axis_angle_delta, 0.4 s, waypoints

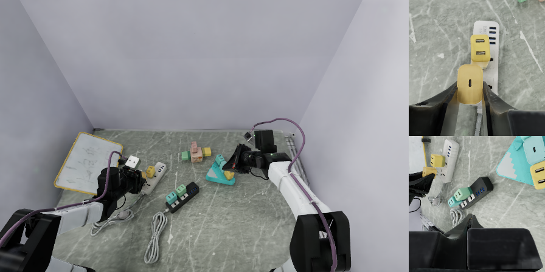R 384 -149 194, 47 64 -61, 7 -72 -69, 0. L 390 209 81, 84 -32 -44, -35 -94 0, 28. Camera -61 -64 864, 67 0 -74, 1 -100 1

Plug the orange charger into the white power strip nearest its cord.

right position: 0.0 0.0 0.0
left position: 0.5 -0.9 1.3; rotation: -0.28 -0.81 -0.52 3.7; gripper: 0.0
